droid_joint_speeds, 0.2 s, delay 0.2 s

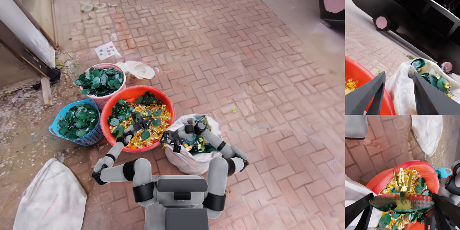R joints -23 39 -41 -121 -32 -45 -64, 316 62 633, -16 67 -72, 4 73 68, 76. L joints -12 61 -34 -95 82 -9 -54, 501 158 626, 49 -86 13, -77 -36 53, 37. Camera -86 42 1755, 47 -3 -88, -5 -100 1

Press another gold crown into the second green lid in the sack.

[-0.37, 0.21, -0.04, 0.03, -0.23, -0.56, -0.60, 0.27, 0.00, 0.00, 0.00, 0.00, 0.00, 0.00, 0.00, 0.58]
